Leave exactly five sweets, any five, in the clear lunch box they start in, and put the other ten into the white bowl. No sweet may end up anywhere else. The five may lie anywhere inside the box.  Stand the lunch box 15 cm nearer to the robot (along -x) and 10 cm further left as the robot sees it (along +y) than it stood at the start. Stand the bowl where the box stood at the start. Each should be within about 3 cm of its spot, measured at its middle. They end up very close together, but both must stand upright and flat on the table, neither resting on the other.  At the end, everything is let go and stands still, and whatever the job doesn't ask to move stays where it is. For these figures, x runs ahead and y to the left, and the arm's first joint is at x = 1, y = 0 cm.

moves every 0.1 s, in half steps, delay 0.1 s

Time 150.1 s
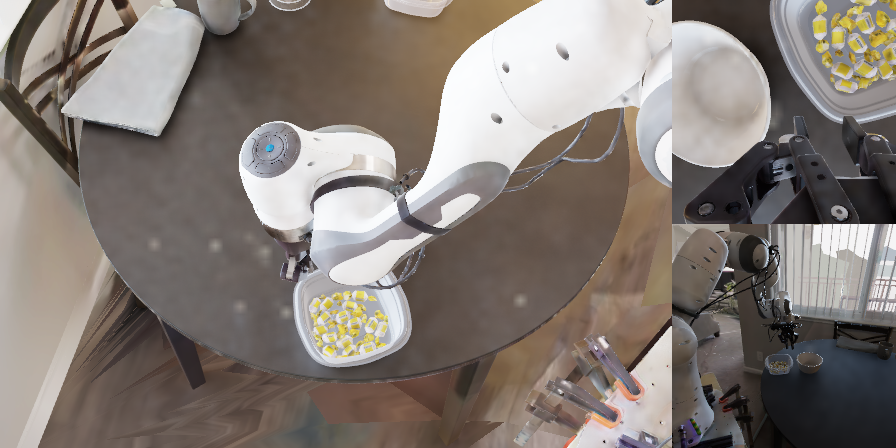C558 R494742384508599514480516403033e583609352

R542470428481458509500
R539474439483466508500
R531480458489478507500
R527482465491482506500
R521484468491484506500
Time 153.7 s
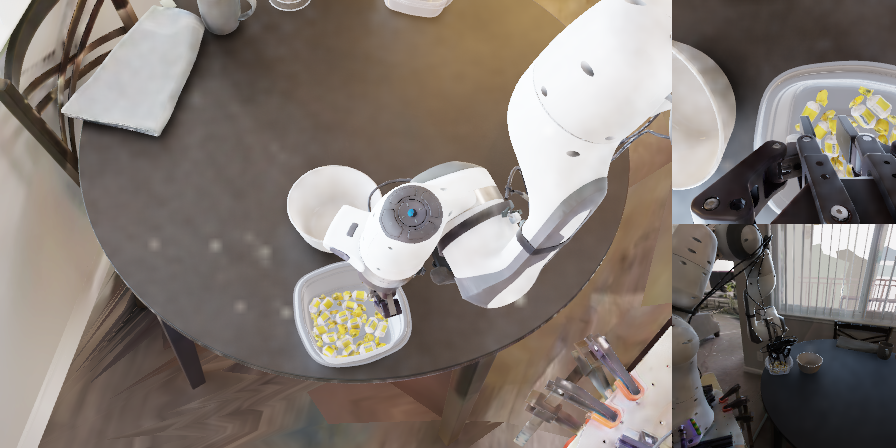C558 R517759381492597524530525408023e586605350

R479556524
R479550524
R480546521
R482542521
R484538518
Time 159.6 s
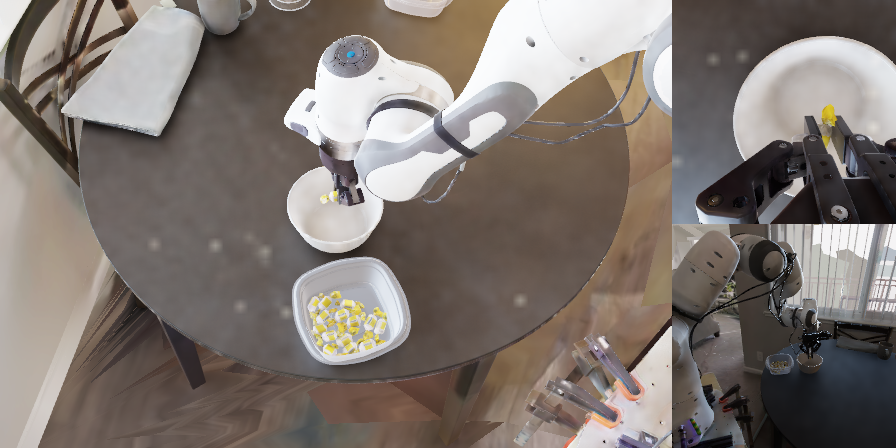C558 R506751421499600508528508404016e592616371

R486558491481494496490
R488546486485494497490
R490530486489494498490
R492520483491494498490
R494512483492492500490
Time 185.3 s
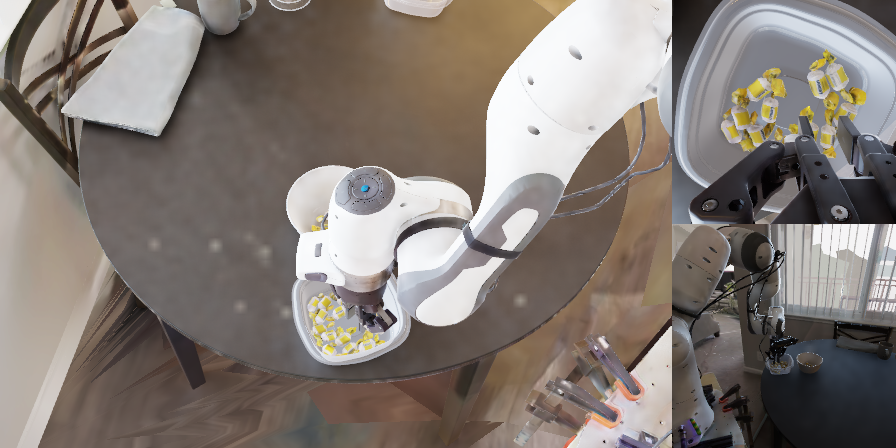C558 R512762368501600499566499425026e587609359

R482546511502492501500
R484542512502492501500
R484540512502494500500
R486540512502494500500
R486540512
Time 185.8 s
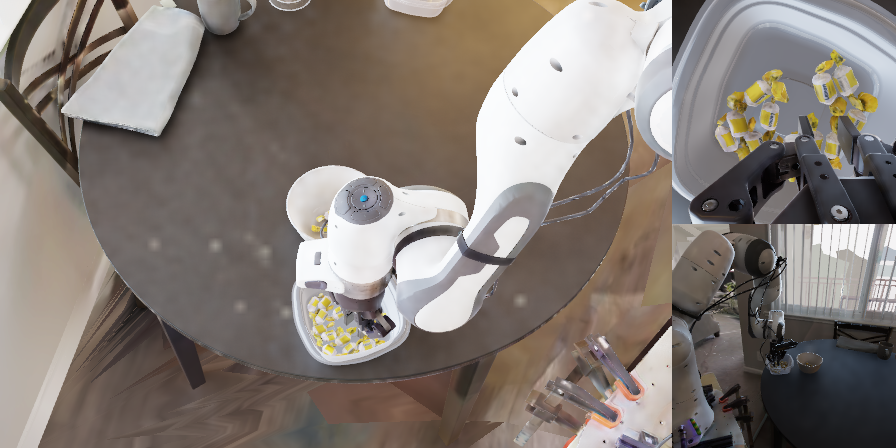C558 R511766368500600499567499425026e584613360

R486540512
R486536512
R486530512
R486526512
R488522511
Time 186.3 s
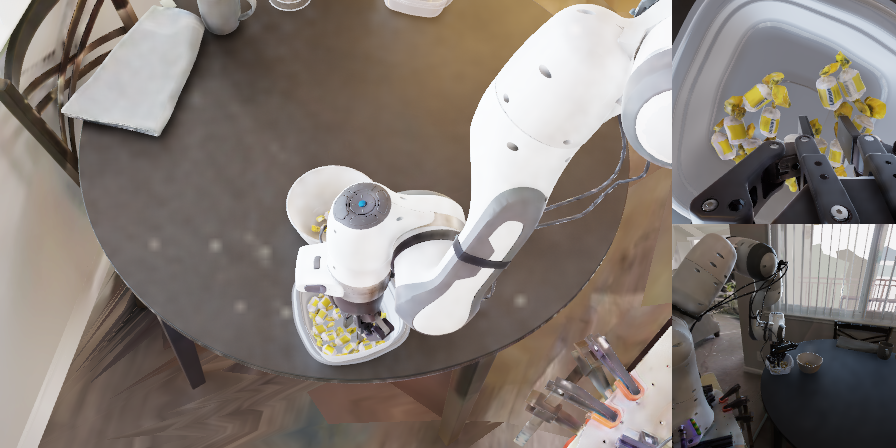C558 R511769368500600499567499426026e583615361

R488520509
R489518507
R493514504
R497510503
R500504502
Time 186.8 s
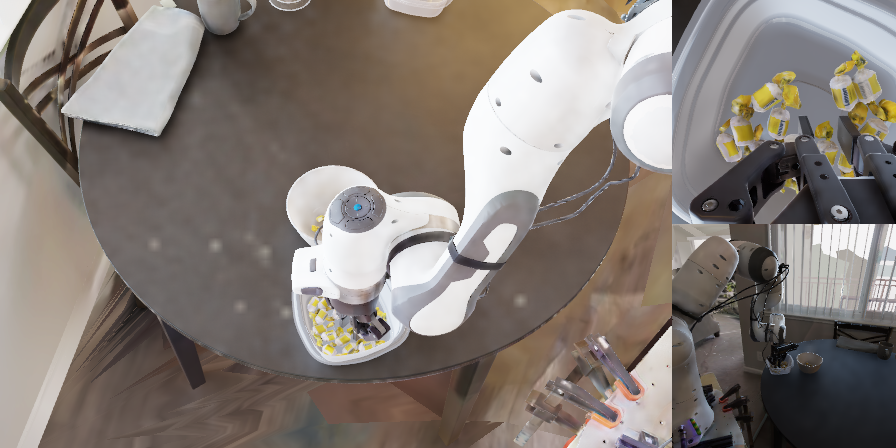C558 R509771369500600500569500427026e582617361

hold
hold
hold
R502502500500500500474
R502502500500500500474
R502502500500500500477
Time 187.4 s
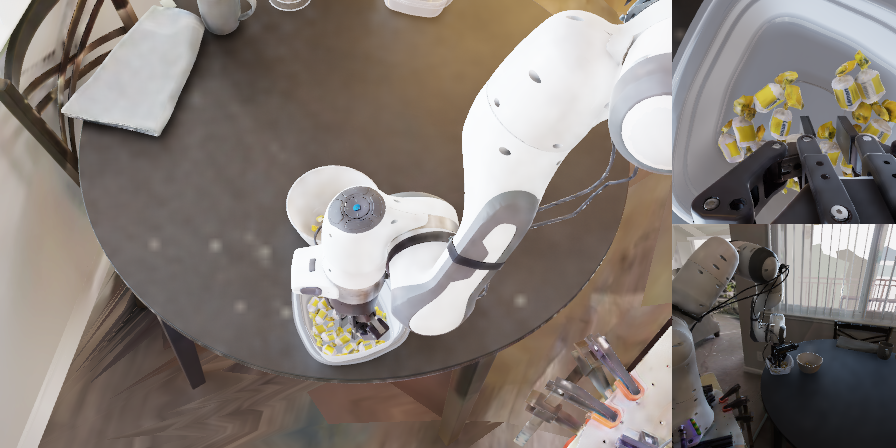C558 R509771370500600501568501427012e581617361

R505502495500500498487
R505502495500500498490
R505502495500500498490
R505502495500500498490
R505502495
R505502495
R505502495
R505502495
R505502495
R505502495
R505502495
R505502495
R505502495
R505502495
R505502495
R505502495
R505474495
R505448497
R503404497
R506360501
R509328519
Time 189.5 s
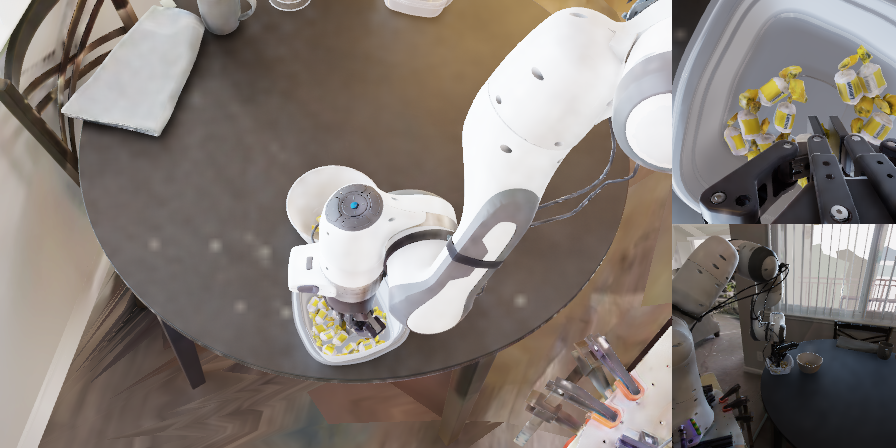C558 R507766369500600500568501426010e584614360

R519358518
R525360529
R527396543
R521420563496496499490
R517438578496496499490
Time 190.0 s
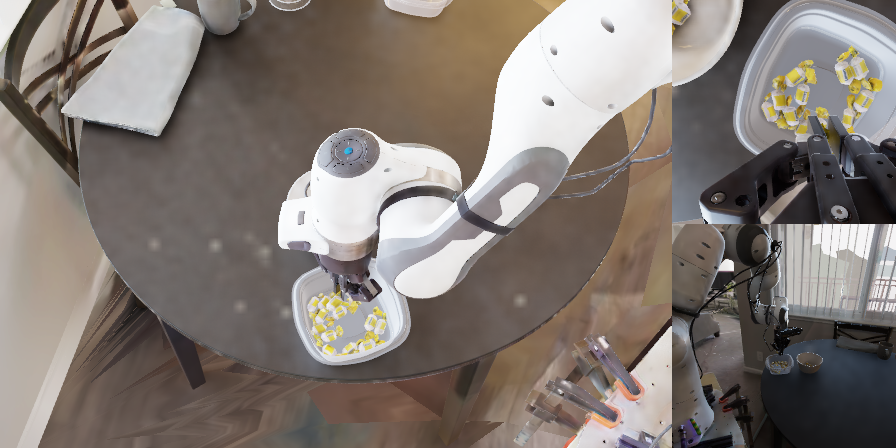C558 R506745377500600502567502426010e593604358

R509456588496496499490
R501468590496496499490
R495474590494494499490
R492482562494494499490
R489488564492496500490
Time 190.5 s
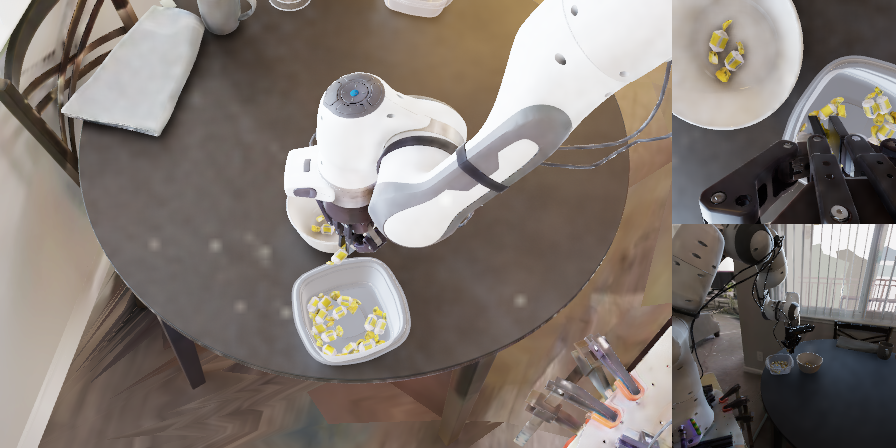C558 R508742395500600503567502426010e596605362

R488490571492496500490
R488488585494496499490
R489486566494496499490
R488496569494496499490
R486506569492494502490
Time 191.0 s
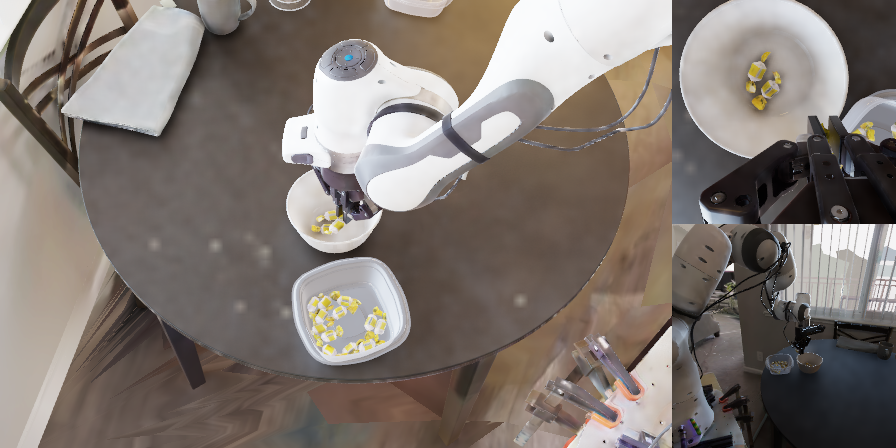C558 R507742407501600503567502425010e595609367

R486512579492494502490
R488536562492494502490
R489556542492496502490
R489564521494496501490
R484552512495494503490
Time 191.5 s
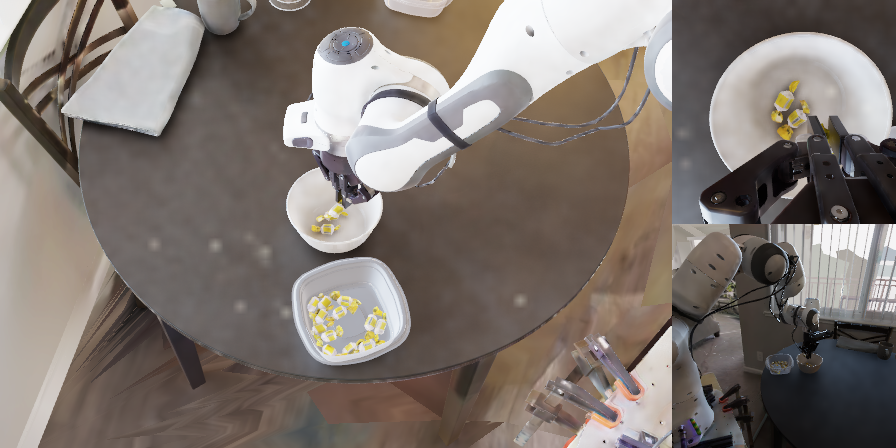C558 R508752417502600501566499425010e593617372

R482540511499494504490
R480528513501494504490
R483518514501494504490
R485512514501494504490
R485506514503494503490
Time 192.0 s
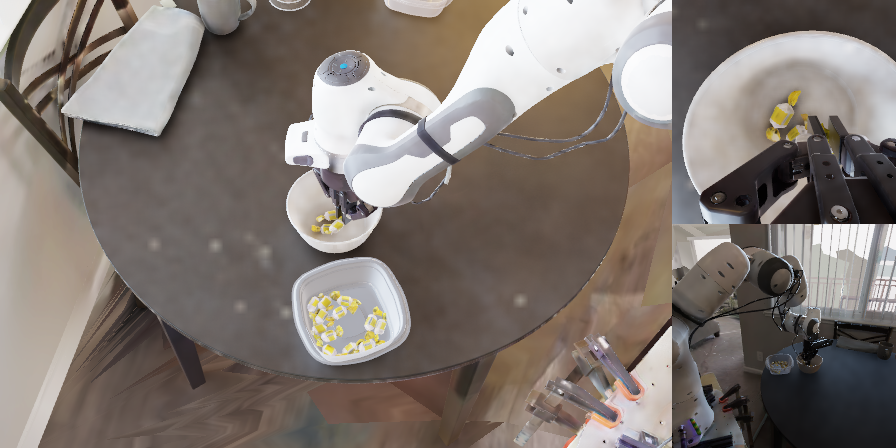C558 R507762416502600499566498425010e590624375

R485504514503494503490
R485502514503494503490
R487502513501494504490
R487502513501496504490
R487496513501496504490
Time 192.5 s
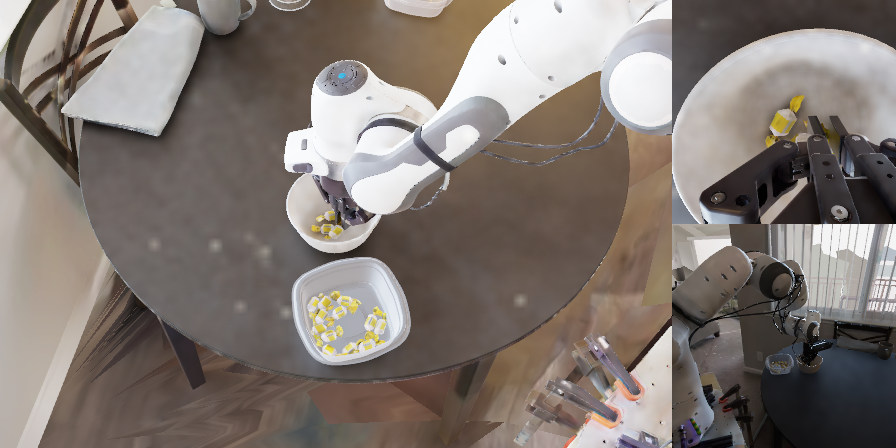C558 R507766416502600499567498426010e589626376

R487490513503496503490
R487484513503494503490
R487482513503494503490
R487480513501496506490
R489482513501496504490
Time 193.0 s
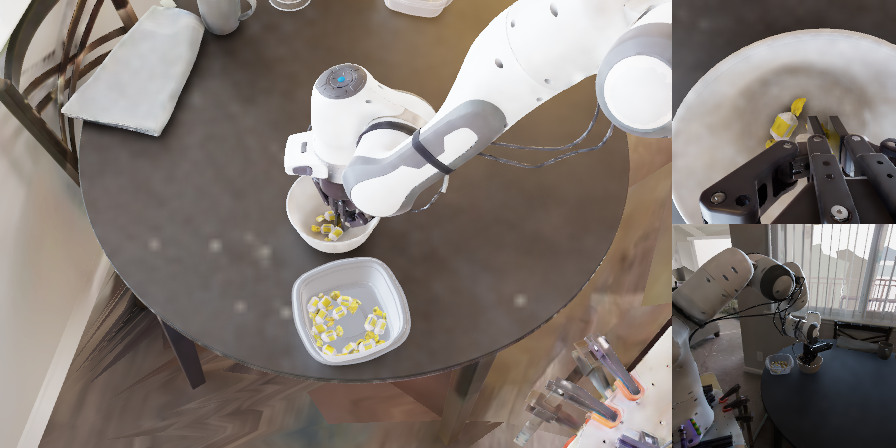C558 R506766417502600500567498426010e588627376

R492484510
R495486505
R500490500
R501494498
R503494495
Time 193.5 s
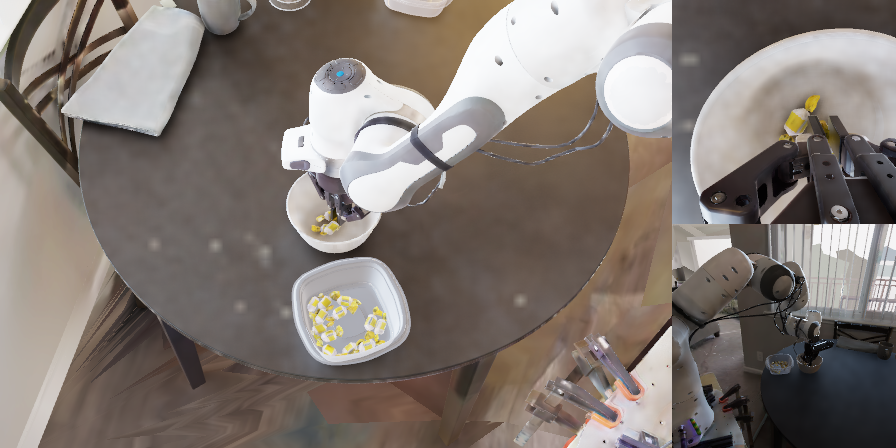C558 R505765419500600501569500427010e588627376

R503494495
R503494495
R505496495
R505496495
R505498495
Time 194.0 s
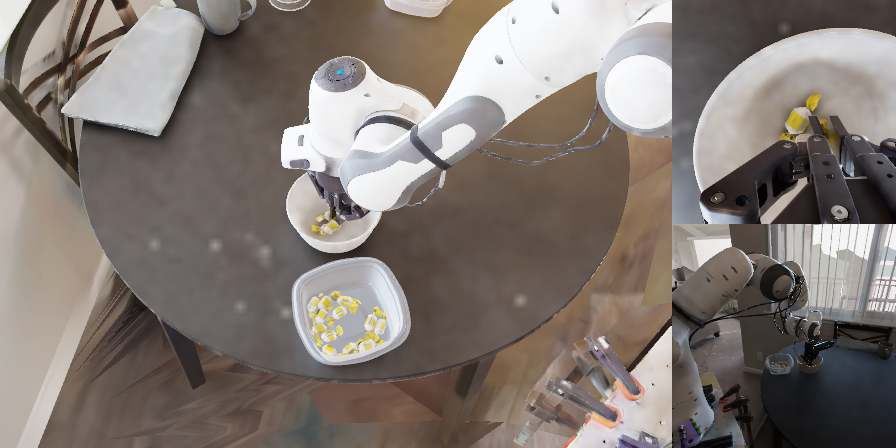C558 R504764419500600500568500427010e588627376

R507500494
R507500494
R505500497
R503498497
hold
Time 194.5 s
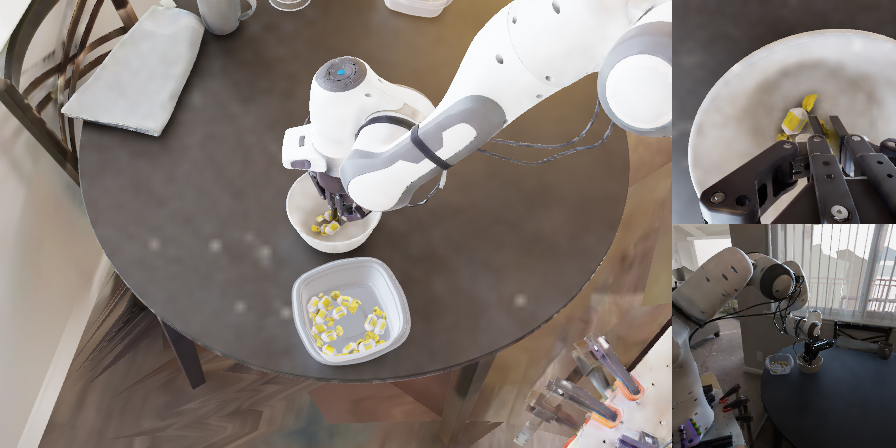C558 R505765418501600500568499427010e588627376

hold
hold
R498500499500500502530
R498502500500500502530
R498502500500500502529
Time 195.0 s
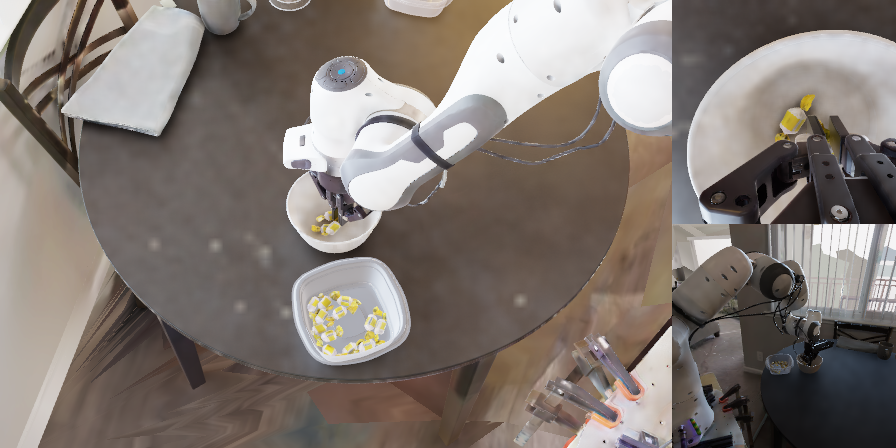C558 R505764418501600500568499427021e589626376

R498500500500500502519
R496500501500500502510
hold
hold
hold
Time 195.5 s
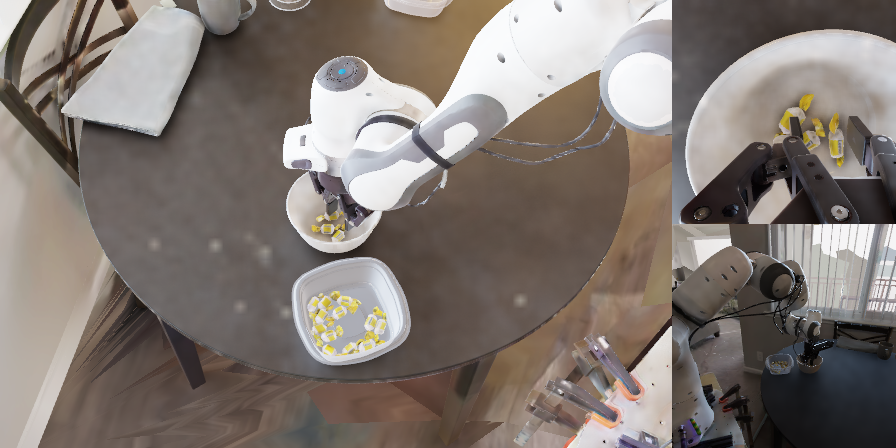C558 R505764418500600500568499427040e589626376

hold
hold
hold
hold
R500472502
R502442501500504500500
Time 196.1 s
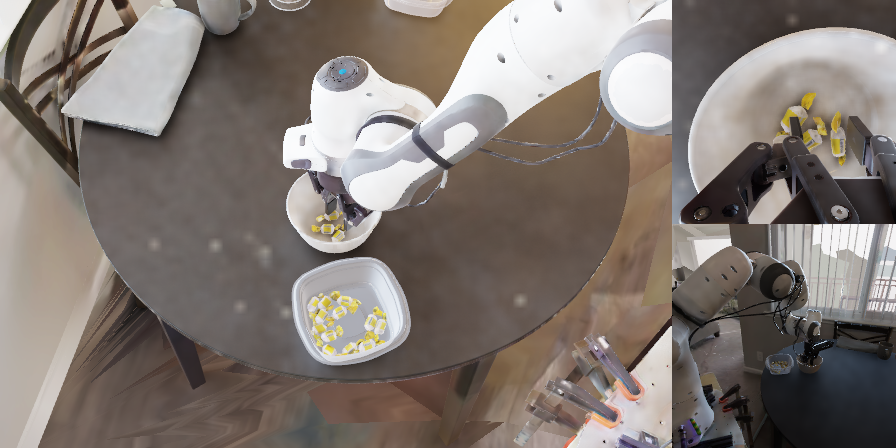C558 R505763418499600500568500427040e590624375

R501402487500512498500
R505370470500520498500
R510388440499522494500
R514416414501524494500
R519448399500522492500
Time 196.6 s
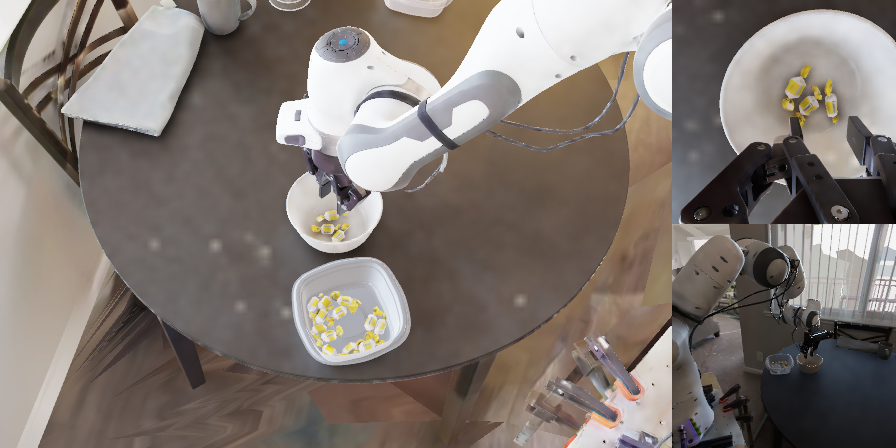C558 R502746414497600500563502422040e592616371

R519476417500518492500
R513484419501518494500
R507486418501520496500
R503482411501522498500
R501482428502518500500
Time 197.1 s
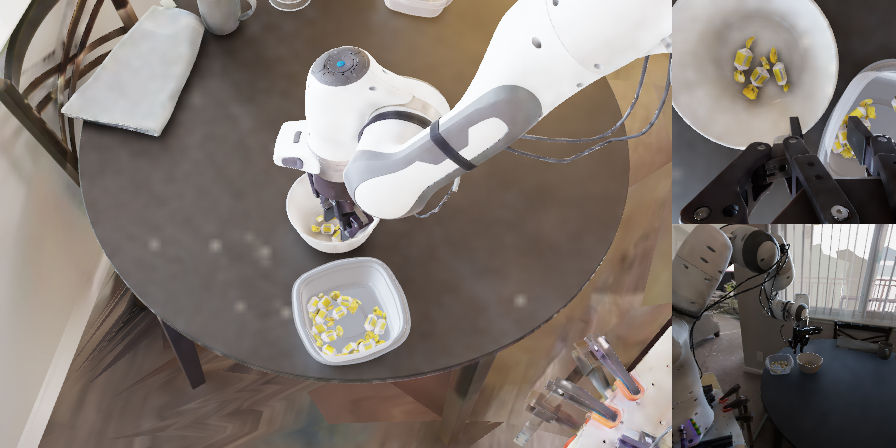C558 R504743395500600499555499417040e593607363

R500480424502518500500
R500480422502520500500
R500480416502522500500
R499482428502518500500
R499482434502516500500
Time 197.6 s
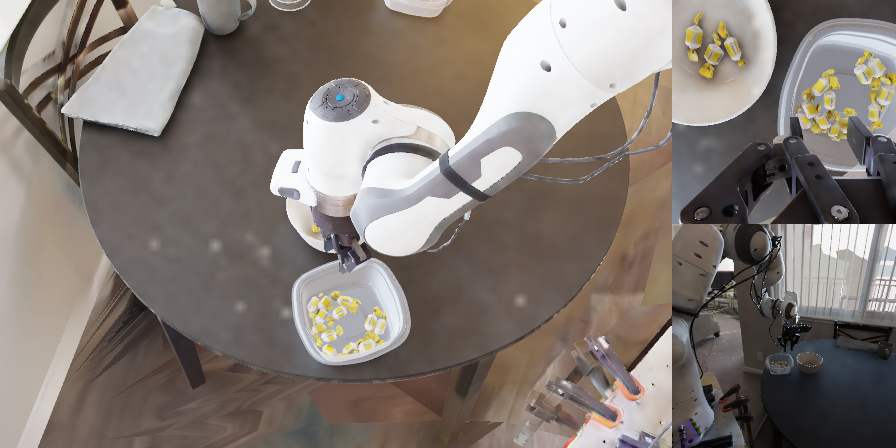C558 R504741382500600499549499413040e593603357

R499482445502516500500
R497484453502516500500
R496486458502514500500
R495486464502514501500
R495488470502512501500
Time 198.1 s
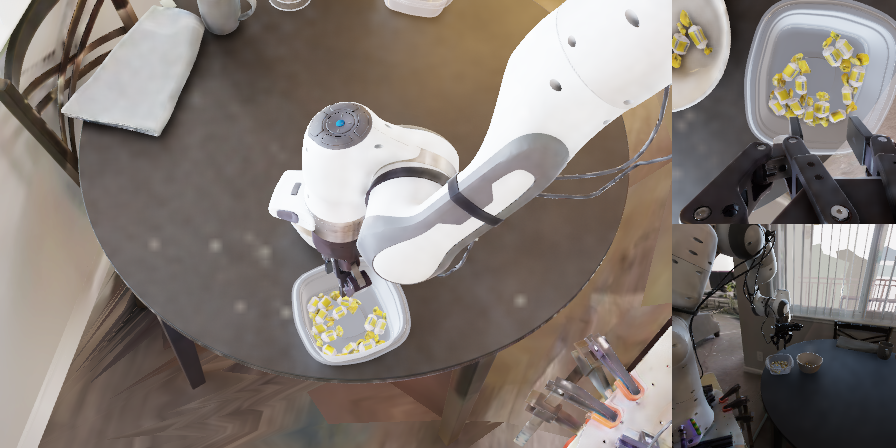C558 R504739373500600499544499410040e594600352

R496490474502512501500
R494490477502510500500
R494490477502510500500
R492490477502510500500
R493490481502510500500
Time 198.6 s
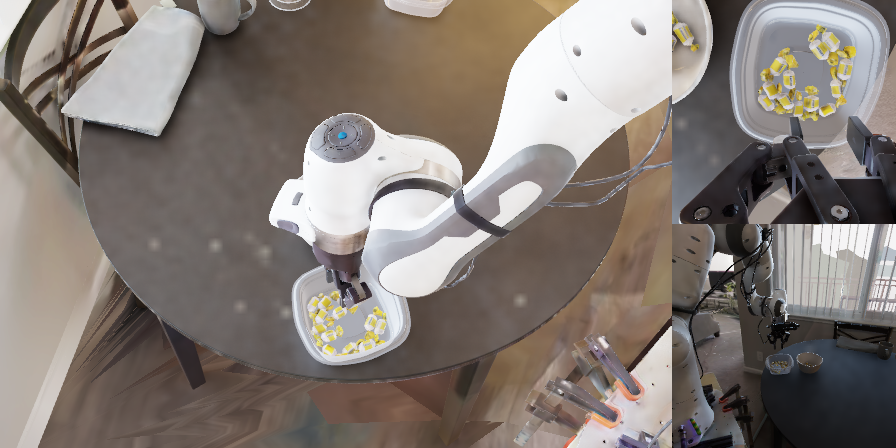C558 R505739369500600499543499410040e594599350

R493490487502508500500
R494492491502508500500
R492492494502508500500
R493494496500508500500
R493494496500506500500
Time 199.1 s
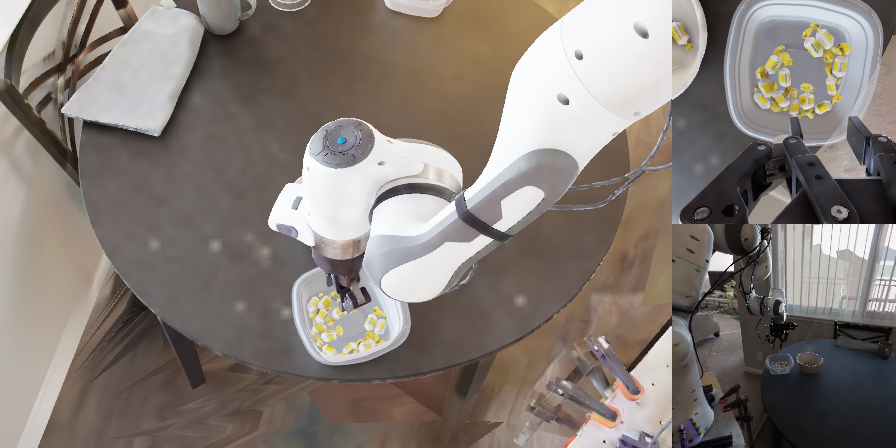C558 R504738368500600500541499409040e594598350

R495494497
R496494499
R498496500
hold
hold
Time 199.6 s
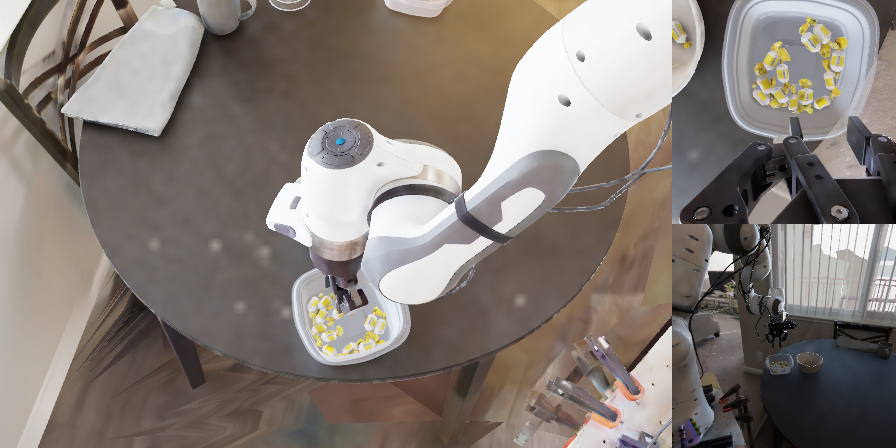C558 R504737367500600500539500408040e594598349

R501502504
R501502504
hold
hold
hold
hold
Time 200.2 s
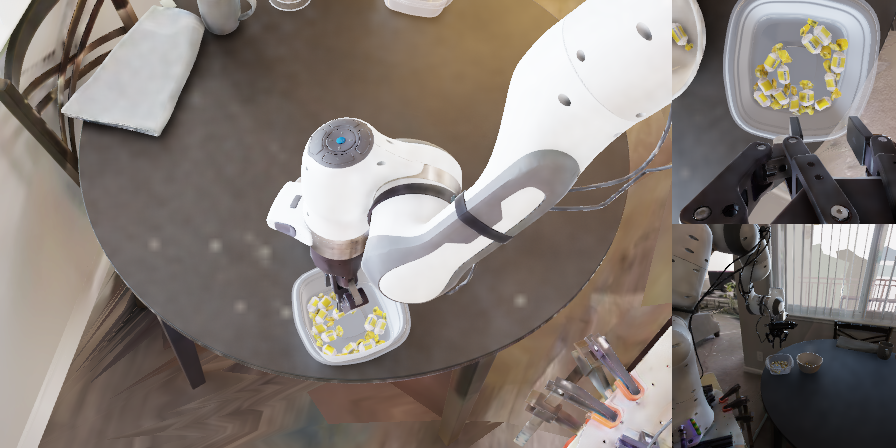C558 R504737367500600500539500408040e594598349

hold
hold
hold
hold
R502530500500500500486
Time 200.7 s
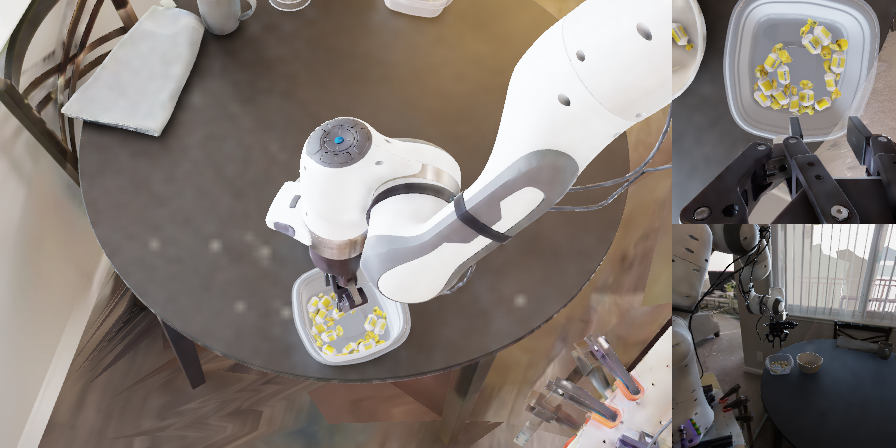C558 R504737368500600500539500408040e593599349

R504556501500500500486
R504584501500500500488
R500602500
R497608503
R492606502
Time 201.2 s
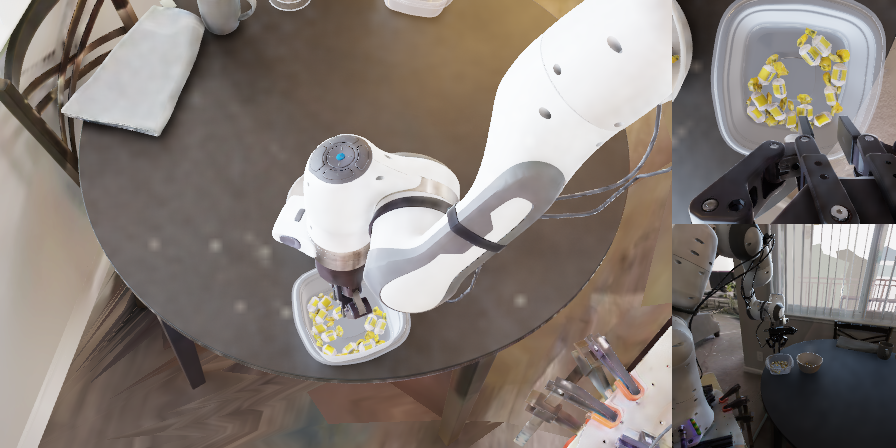C558 R507749367503600499539498408026e589603351

R488596503503500505500
R484578504503500505500
R484566502503500505500
R482554502502500508500
R484544502502500508500
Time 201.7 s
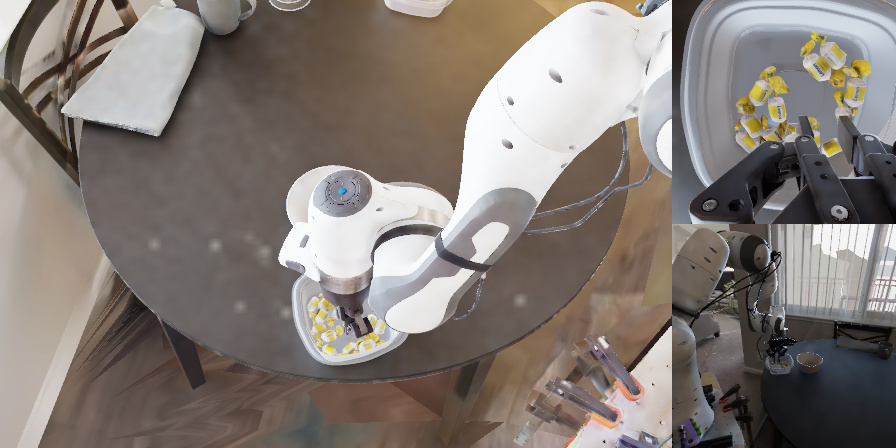C558 R507763367503600499539498408026e582611354

R486538501501500506500
R488532501503500505500
R486530501503500505500
R487528499503500505500
R487528499501500506500
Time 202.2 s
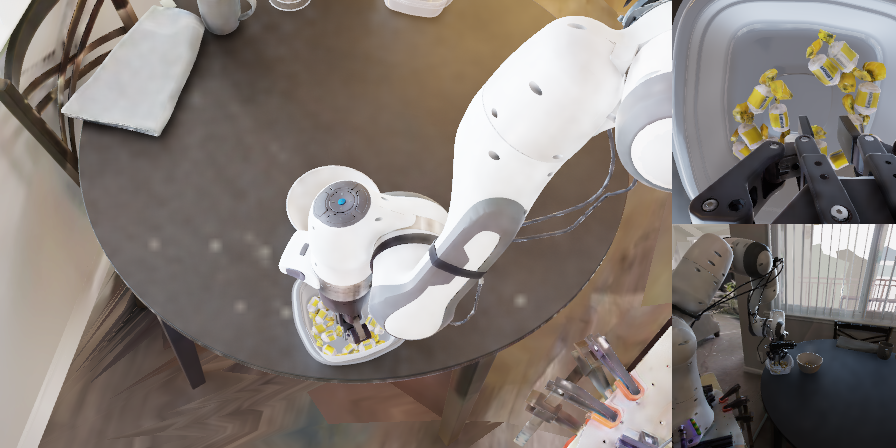C558 R507768368503600499539498408026e580615356

R488528501501498506500
R488526501501498506500
R490520500501500506500
R490516500501500506500
R489510498502500508500
